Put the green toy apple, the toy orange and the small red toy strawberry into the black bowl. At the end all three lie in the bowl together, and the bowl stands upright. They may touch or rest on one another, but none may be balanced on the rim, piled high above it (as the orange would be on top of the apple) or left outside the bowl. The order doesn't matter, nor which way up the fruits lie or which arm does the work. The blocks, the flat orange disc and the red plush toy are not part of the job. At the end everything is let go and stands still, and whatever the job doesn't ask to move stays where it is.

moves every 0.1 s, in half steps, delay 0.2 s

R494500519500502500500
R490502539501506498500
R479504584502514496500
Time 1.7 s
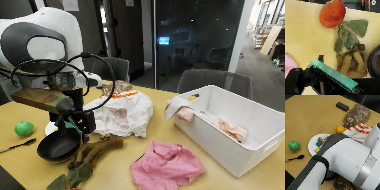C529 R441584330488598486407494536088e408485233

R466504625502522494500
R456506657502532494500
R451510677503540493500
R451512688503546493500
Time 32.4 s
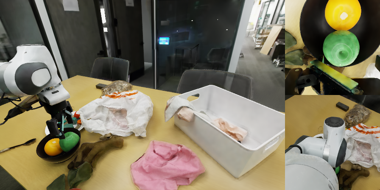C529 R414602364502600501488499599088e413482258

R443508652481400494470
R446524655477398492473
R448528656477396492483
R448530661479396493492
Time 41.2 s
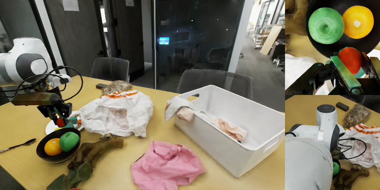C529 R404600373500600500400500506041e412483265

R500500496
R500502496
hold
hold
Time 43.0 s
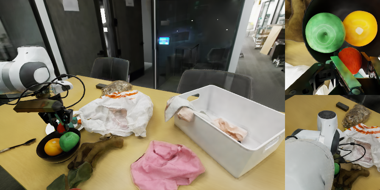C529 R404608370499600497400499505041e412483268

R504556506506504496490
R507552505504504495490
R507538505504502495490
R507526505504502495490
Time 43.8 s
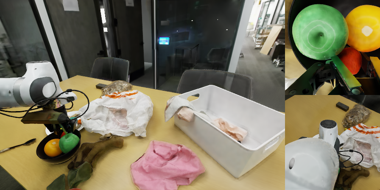C529 R404619371498600497400498506044e414485276

R503508503504502495500
R502506501
hold
hold
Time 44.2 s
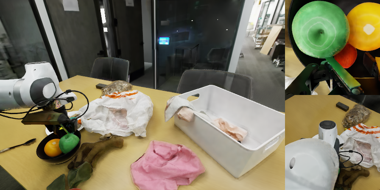C529 R404620371500600499400500506054e414485276

hold
hold
hold
hold
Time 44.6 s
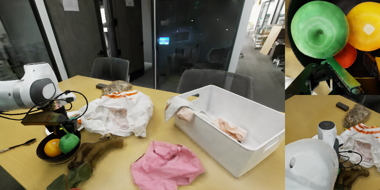C529 R404620371500600500400500507054e414485276

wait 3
R500480500
R500462500
R500424500
R499392497
R498354495
R495332491
R491348490498500506534
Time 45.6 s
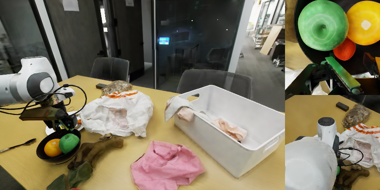C529 R405613372502600500400502507054e413484272

R489374486498498506534
R487424486497496507531
R486462487496494509522
R485486489494494508513
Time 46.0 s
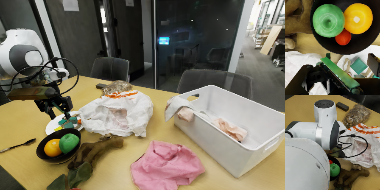C529 R406592373504600502400503509071e411482261

R485494489494494508500
R484494491494494508500
R486494492494494508500
R487492494495496507500
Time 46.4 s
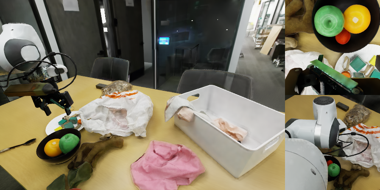C529 R406590372503600502400503509088e411482259

R492492499
R496492500
R499496502
hold
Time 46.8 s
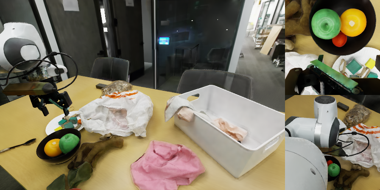C529 R404589371500600500400500507088e411482259

hold
hold
hold
hold
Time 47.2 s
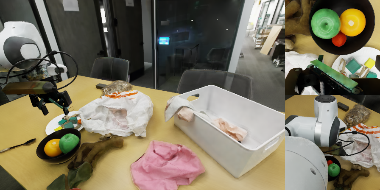C529 R404588371500600500400500507088e411482259

hold
hold
hold
hold
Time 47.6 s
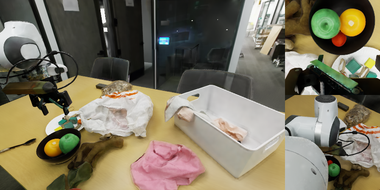C529 R404589371500600499400500507088e411482259

hold
hold
hold
hold
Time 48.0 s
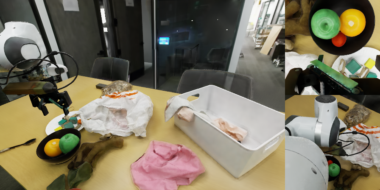C529 R404589371500600499400500507088e411482259

hold
hold
hold
hold
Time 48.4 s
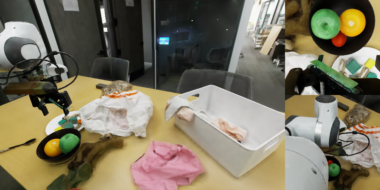C529 R404589371500600499400500507088e411482259

done
